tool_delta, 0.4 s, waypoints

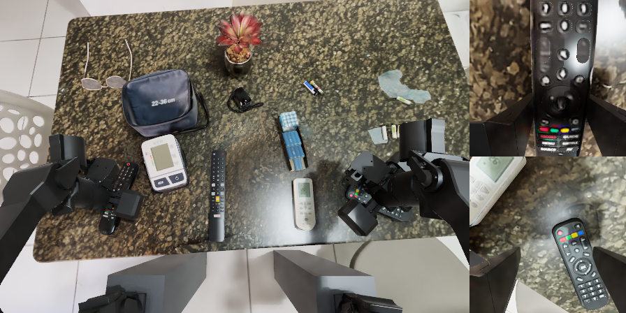R 273 562 73, -4 100 7, 74 -2 67, 65. L -314 629 66, 0 100 -1, 98 -1 -22, 39. Camera 655, -2 96 28, 100 2 0

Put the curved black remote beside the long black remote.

R443547494505491457505 L500501451500499500484
